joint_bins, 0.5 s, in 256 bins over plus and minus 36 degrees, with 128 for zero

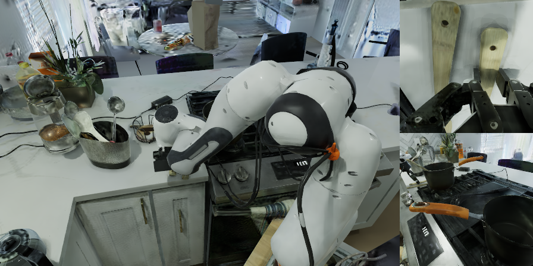R joints -15 2 10 -138 -29 153 64, 554 -62 14, 25 -24 -94, 70 72 0, 24. Camera 8 440 758, 49 -61 -63, -78 -62 0

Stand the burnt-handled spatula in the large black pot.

128 97 128 130 163 99 96 0
